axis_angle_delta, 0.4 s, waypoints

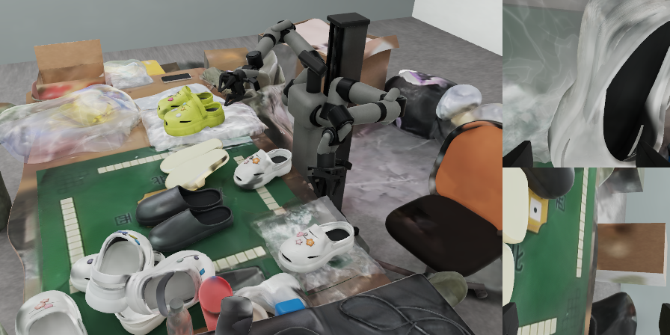R 359 -13 264, 72 61 -32, 34 9 94, 68. L 194 519 138, 15 41 -90, -38 86 34, 50. Camera 798 1497 1013, -28 -78 -56, -94 34 0

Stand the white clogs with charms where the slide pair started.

right position: 0.0 0.0 0.0; gripper: 6.8
left position: 2.2 4.2 -5.3; rotation: -0.48 0.42 0.77 1.3; gripper: 5.0
